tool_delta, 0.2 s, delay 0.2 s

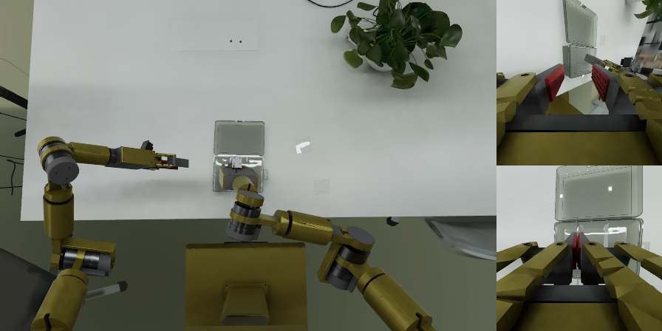R -53 1269 176, -17 93 33, 98 18 -2, 1. L -198 1183 172, 71 71 1, 71 -71 1, 42. Camera 1356, 0 99 14, 100 0 0

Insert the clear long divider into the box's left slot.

R501505505499500500499 L500500500500500500499
